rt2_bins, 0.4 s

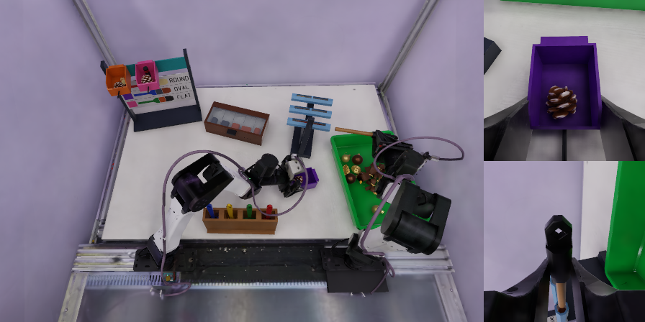R 378 -422 165, 96 -21 -20, -20 4 -98, 22. L 278 -158 31, 21 -92 -34, -98 -22 0, 66. Camera -157 29 973, 48 2 -88, 0 -100 -3

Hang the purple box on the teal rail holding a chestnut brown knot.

0 128 128 128 128 128 128 255 145 146 156 135 129 116 182
